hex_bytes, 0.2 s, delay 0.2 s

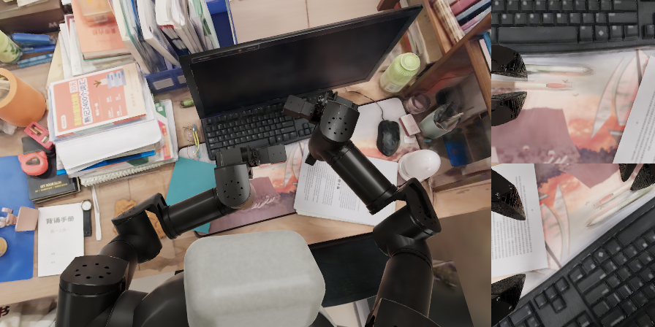R 208 1063 272, -7 98 -16, 39 17 91, 74. L 9 1099 225, 16 98 10, 15 8 -99, 18. Camera 1118, 0 98 21, 100 0 0

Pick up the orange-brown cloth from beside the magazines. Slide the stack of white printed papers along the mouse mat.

80A7F580F80C80B80532E70484B7007CB7F8990BA7
